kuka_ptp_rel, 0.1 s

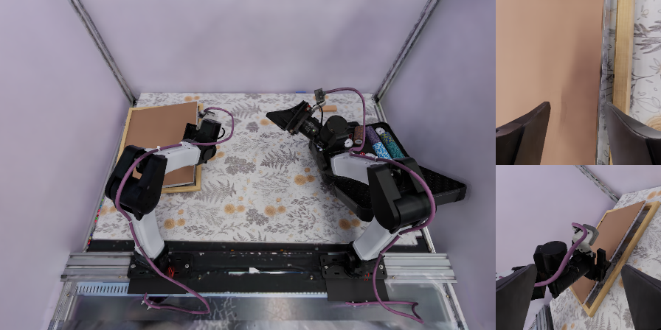R joints 16 99 49 61 -33 58, 413 -61 256, 64 75 17, 55 -29 -78, 88. L joints -23 109 63 -2 -43 3, 440 248 69, 73 44 -53, 11 -84 -54, 56. Camera -121 11 854, 51 2 -86, 0 -100 -2

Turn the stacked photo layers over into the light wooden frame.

R: GRIP(88.0)
L: PTP_REL {A1 -0.25, A2 0.32, A3 0.55, A4 -0.42, A5 -0.37, A6 -0.41}
L: GRIP(56.2)
